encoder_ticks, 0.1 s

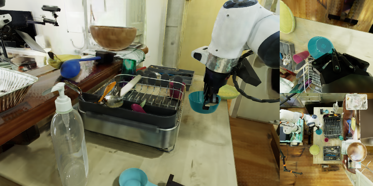R joints -3 -9 10 -155 -25 146 13, 411 11 96, 6 -25 -97, -24 94 -25, 4. Camera 420 618 407, 34 -83 -43, -92 -40 4
2014,1945,2157,290,1766,3707,2191,4

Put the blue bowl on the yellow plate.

1965,1932,2105,270,1744,3728,2149,0
